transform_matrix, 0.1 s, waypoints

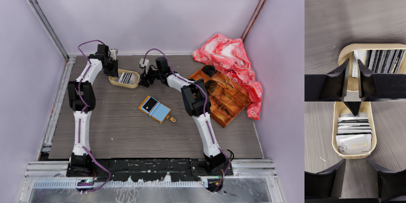R 513 51 42, 24 89 -39, 96 -27 -1, 50. L 565 214 27, 44 -25 -86, -20 -96 17, 18. Camera -158 -29 966, 49 1 -87, -1 -100 -2
right matrix: 0.119 0.962 0.244 0.513 0.377 -0.271 0.886 0.051 0.919 -0.014 -0.395 0.042; gripper: 0.050
left matrix: 0.875 -0.204 0.439 0.565 -0.100 -0.963 -0.248 0.214 0.473 0.173 -0.864 0.027; gripper: 0.018

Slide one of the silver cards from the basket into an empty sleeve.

right matrix: 0.118 0.964 0.239 0.513 0.378 -0.266 0.887 0.051 0.918 -0.014 -0.395 0.042
left matrix: 0.884 -0.206 0.419 0.562 -0.052 -0.935 -0.350 0.206 0.464 0.288 -0.838 0.039; gripper: 0.026
